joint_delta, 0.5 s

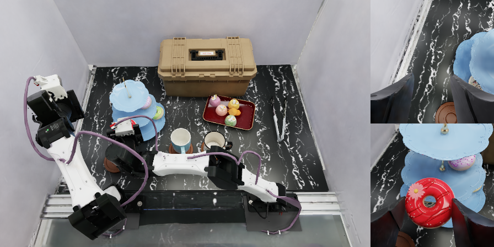R joints 82 138 117 8 69 14, 247 261 195, 98 20 -8, 20 -98 -2, 59. L joints 34 60 67 -38 14 8, 277 443 286, 84 27 -48, 31 -95 1, 49. Camera -184 20 947, 51 2 -86, -1 -100 -3

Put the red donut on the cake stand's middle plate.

R455607624551445407493 L500500500500500500501
